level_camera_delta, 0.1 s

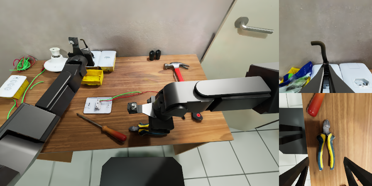R 43 430 147, -28 96 -2, -1 2 100, 63. L -258 413 510, 4 17 99, 100 0 -4, 8. Base. Camera 525, 0 85 53, 100 0 0

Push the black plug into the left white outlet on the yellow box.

R500500500500500500501 L502502497500501500492 B500500500
